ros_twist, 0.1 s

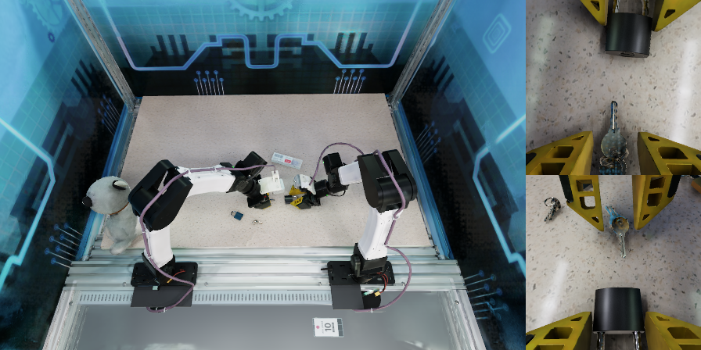R 258 -110 14, -7 85 -52, 100 7 -2, 31. L 254 -15 22, 7 -48 -87, -98 -17 2, 28. Camera -190 -7 946, 51 0 -86, -1 -100 -1

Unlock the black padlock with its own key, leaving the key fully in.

right_twist: {linear: {x: 0.000, y: 0.000, z: 0.000}, angular: {x: 0.00, y: 0.00, z: 0.00}}
right_gripper: {position: 0.000}
left_twist: {linear: {x: 0.010, y: -0.006, z: 0.002}, angular: {x: 0.00, y: 0.00, z: 0.00}}
left_gripper: {position: 0.027}
